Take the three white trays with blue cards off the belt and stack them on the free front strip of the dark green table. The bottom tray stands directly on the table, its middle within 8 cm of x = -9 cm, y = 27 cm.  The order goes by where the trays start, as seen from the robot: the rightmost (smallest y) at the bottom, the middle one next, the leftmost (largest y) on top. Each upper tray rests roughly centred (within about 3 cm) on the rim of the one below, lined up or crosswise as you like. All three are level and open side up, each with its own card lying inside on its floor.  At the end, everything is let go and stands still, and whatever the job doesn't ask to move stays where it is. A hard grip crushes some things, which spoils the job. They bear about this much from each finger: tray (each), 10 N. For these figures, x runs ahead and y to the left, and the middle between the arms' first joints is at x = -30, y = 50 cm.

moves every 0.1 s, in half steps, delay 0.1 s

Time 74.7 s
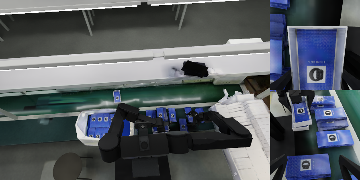C560 R604806344423564509511500599085e648715295 L552831335520598503513501401069e471767359

L499504492
hold
hold
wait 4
L500502502500498500524
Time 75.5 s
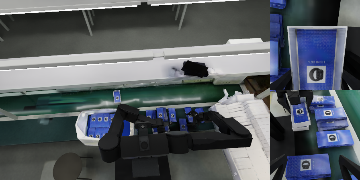C560 R604806344423564509511500599085e648715295 L552832334520598502513500401069e471768358

L500500500500498500524
L500500500500500500514
hold
hold
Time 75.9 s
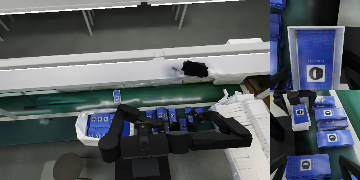C560 R604806344423564509511500599085e648715295 L553832334521598502513500401092e471768358

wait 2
L500486500
L498472500
L498448502
L500426506
L486412533
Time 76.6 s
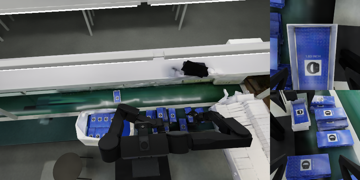C560 R604806344423564509511500599085e648715295 L552827333519598502513499401092e470767359

L471412550
L442438590502486498500
L426462616502474498500
L418484621500460500500e407454514
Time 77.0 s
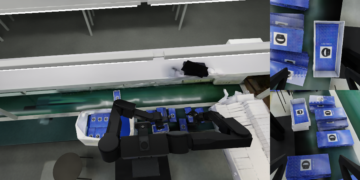C560 R604806344423564509511500599085e648715295 L545814344521598503517499401092e462758363

L422490623502450500500e421458509
L422490629506450502500
L420496623500448502500
L412496621500444502500
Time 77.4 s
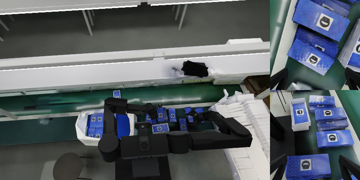C560 R604806344423564509511500599085e648715295 L531813365519598509546499411092e446753364

L406494620502444500500
L399494610502446500500
L391496603500444500500
L384498589500444500500
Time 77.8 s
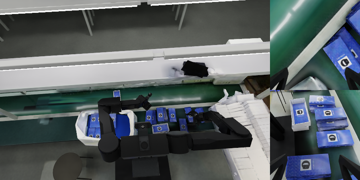C560 R604806344423564509511500599085e648715295 L514813386514598515575500434092e434752362

L378500582500444500500
L373502568498446500500
L370506560498446500500
L365508549498446498500
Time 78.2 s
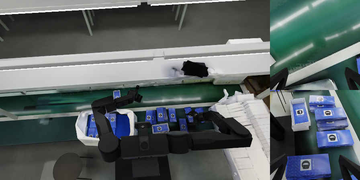C560 R604806344423564509511500599085e648715295 L494812400508598520592500461092e424751359

L363510543498446498500
L361514541498448500500
L363518541498450500500
L377532536498464500500
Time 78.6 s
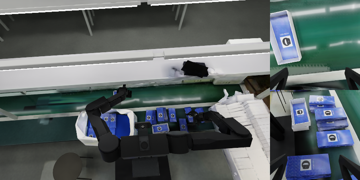C560 R604806344423564509511500599085e648715295 L470814409501598522600500495092e413752353

L388546531496476500500
L419560517496484500500
L443564508498490500500
L472552498496494498500
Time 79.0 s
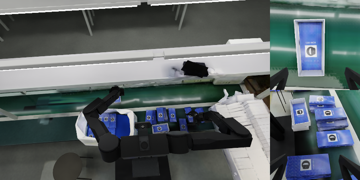C560 R604806344423564509511500599085e648715295 L450821416497597522599500512092e408754348

L482538497496494498500
L496514502
L498504502
hold
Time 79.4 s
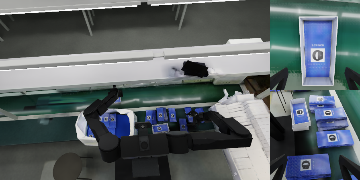C560 R604806344423564509511500599085e648715295 L446829416496598521599501514092e408758347

hold
hold
hold
hold
hold
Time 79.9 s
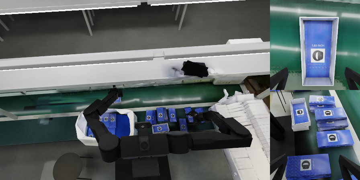C560 R604806344423564509511500599085e648715295 L446829416497598521599500515092e408758347

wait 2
L506510506500500500507
L511520517500500500507
L517534517498502500505
L521542515
L509542509
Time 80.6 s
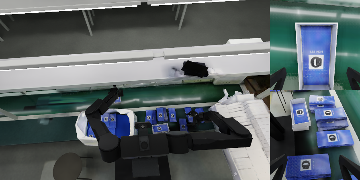C560 R604806344423564509511500599085e648715295 L447833419498598521599500514099e411759348

L502540506
L500528504
L500520502
L504510502
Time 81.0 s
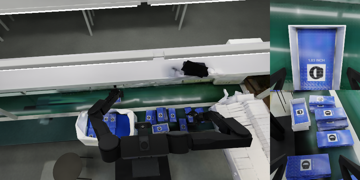C560 R604806344423564509511500599085e648715295 L446839420497598520599500514099e414762349

L508504501
L512500501
L514500501
L514500501
L514500501
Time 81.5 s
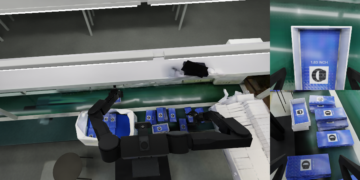C560 R604806344423564509511500599085e648715295 L445840421497598520599500515099e415763349

L510500501
hold
hold
hold
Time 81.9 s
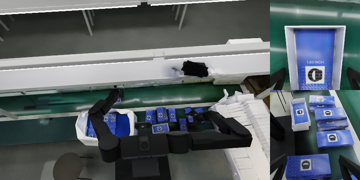C560 R604806344423564509511500599085e648715295 L447840421497598520599500514099e415763350

L500500500500500500495
L500500500500500500495
L500500500500500500495
L500500500500500500495
L500500500500500500495
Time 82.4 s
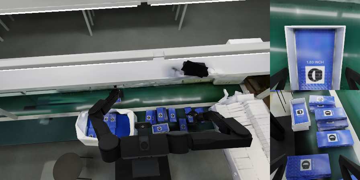C560 R604806344423564509511500599085e648715295 L447840421497598520599500514092e415763350

L500500500500500500495
L500500500500500500495
L500500500500500500495
L500500500500500500495
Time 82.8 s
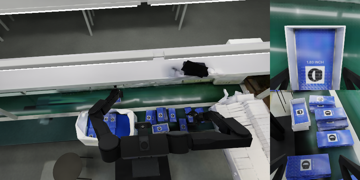C560 R604806344423564509511500599085e648715295 L447840421497598520599500514084e415763350

L500500500500500500495
L500500500500500500495
L500500500500500500495
L500500498500500500495
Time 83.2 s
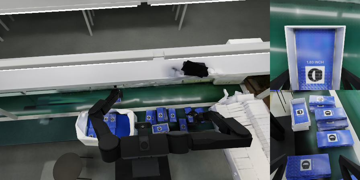C560 R604806344423564509511500599085e648715295 L447840421497598520599500514077e415763350

L500500500500500500495
L500500500500500500495
L500500500500500500495
L500500500500500500495
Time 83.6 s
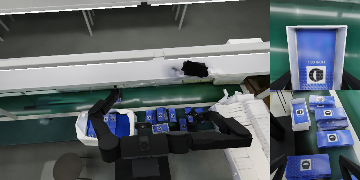C560 R604806344423564509511500599085e648715295 L447840421497598520599500514069e415763350

L500500500500500500495
L500500500500500500495
L500500500500500500509
L500482500
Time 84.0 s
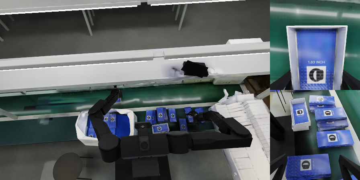C560 R604806344423564509511500599085e648715295 L447840421497598520599500514068e415763350

L500464500
L502428502
L497396508
L515366509508512503500
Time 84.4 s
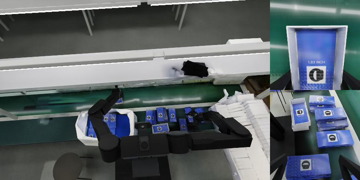C560 R604806344423564509511500599085e648715295 L451835418499599517599499514069e415761350

L540364499508520503500
L593404480508540503500e501462514
L620440470508552503500e521480519
L637474461502554500500
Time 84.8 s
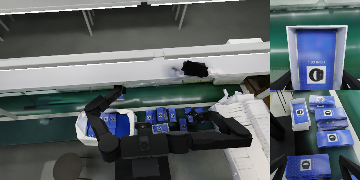C560 R604806344423564509511500599085e648715295 L461814416501598520600499498069e413751352

L655488458502558500500
L653484462506558500500
L639484461506556502500
L631486452504556502500
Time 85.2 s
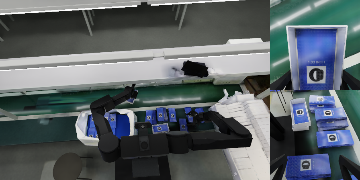C560 R604806344423564509511500599085e648715295 L490813407510598517592497460069e423752358

L632486446506556502500
L626488436506554502500
L623488428504554502500
L615488419506556500500
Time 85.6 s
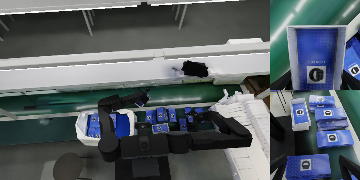C560 R604806344423564509511500599085e648715295 L514813396516598513573497432069e435752362

L610488415506556500500
L592490412506556502500
L584490415506556502500e571472515
L565490430506552500500e559464512
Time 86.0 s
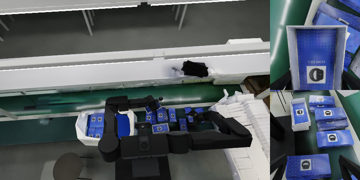C560 R604806344423564509511500599085e648715295 L538813375520598505537497407069e451752365

L549492447506550502500
L528494468504536502500
L519496481504522502500
L504498502504508502500
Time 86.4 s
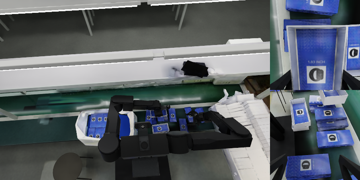C560 R604806344423564509511500599085e648715295 L548811363522598499506498400069e460748366

L499498512
L497498512
L497496512
L497496510
